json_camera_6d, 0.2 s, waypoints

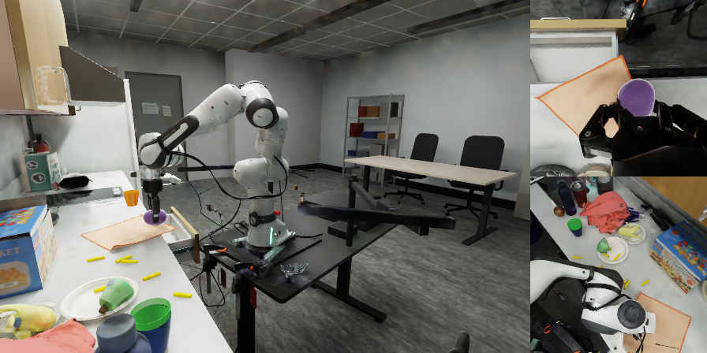R -457 174 1109, -1 99 15, 52 14 -85, 64. Camera 612, 0 -98 -21
{"arm": {"position": [-0.457, 0.174, 1.109], "rotation": [0.857, -0.070, 0.510, 0.515, 0.136, -0.846], "gripper": 0.064}}

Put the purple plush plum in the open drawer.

{"arm": {"position": [-0.442, 0.173, 1.198], "rotation": [0.863, -0.165, 0.478, 0.505, 0.320, -0.802], "gripper": 0.024}}
